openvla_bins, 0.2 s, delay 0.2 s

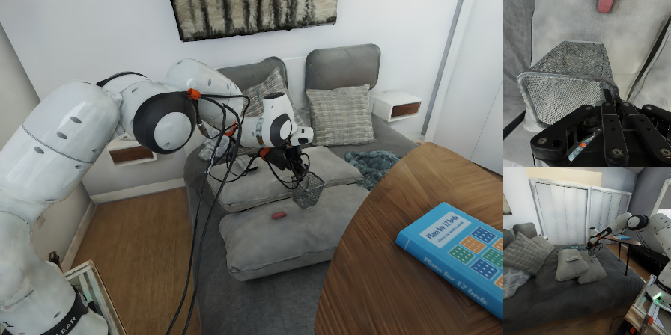R 182 40 1010, 33 76 56, -50 -36 79, 5. Camera 393, -6 -85 -52

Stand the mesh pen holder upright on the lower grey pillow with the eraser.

128 132 131 129 128 129 1
